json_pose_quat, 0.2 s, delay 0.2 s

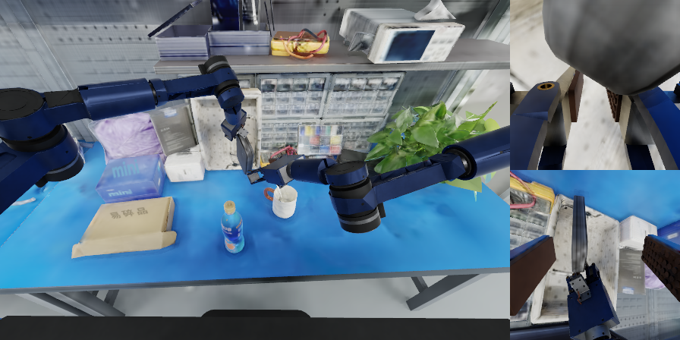R 488 -13 217, 69 40 -60, -56 82 -9, 71. L 716 81 192, 68 7 -73, -61 60 -51, 20. Base. Camera 19 0 644, 73 1 -68, 1 -100 0
{"right": {"position": [0.488, -0.013, 0.217], "rotation": [0.439, -0.281, 0.849, 0.092], "gripper": 0.071}, "left": {"position": [0.716, 0.081, 0.192], "rotation": [0.339, -0.426, 0.828, -0.134], "gripper": 0.020}, "base": [0.000, 0.000, 0.000]}

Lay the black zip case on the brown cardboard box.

{"right": {"position": [0.544, 0.001, 0.208], "rotation": [0.456, -0.227, 0.858, 0.056], "gripper": 0.059}, "left": {"gripper": 0.017}}
